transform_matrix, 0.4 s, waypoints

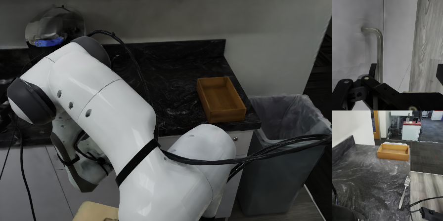R 375 412 62, 33 12 -94, -87 -34 -35, 87. Camera -283 -45 976, 75 20 -63, 26 -97 0
matrix: 0.360 -0.872 0.332 0.375 -0.933 -0.341 0.116 0.412 0.013 -0.351 -0.936 0.062; gripper: 0.087

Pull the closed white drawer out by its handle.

matrix: 0.358 -0.873 0.332 0.383 -0.934 -0.334 0.127 0.417 0.000 -0.355 -0.935 0.043; gripper: 0.088
